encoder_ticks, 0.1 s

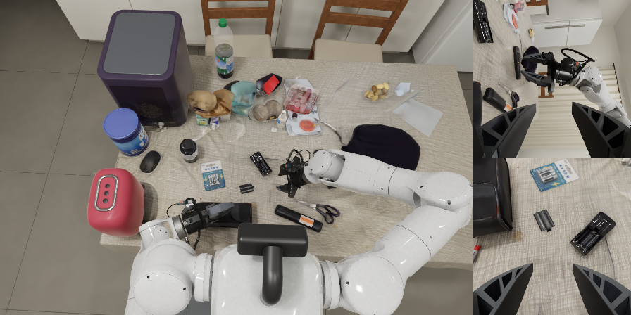R joints 3 -38 -40 -107 59 21 19, 361 -88 117, 9 50 -86, 99 -17 1, 47. L joints 134 -70 -102 -115 -76 59 -39, 233 93 207, 44 -90 -3, -4 -5 100, 52. Camera -24 59 1234, 39 2 -92, 5 -100 0
2082,1612,1598,829,2720,2290,2261,47,3568,1253,888,741,1181,2718,1602,52

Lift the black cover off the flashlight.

2038,1416,1620,933,2706,2307,2293,47,3565,1257,911,759,1158,2723,1609,52
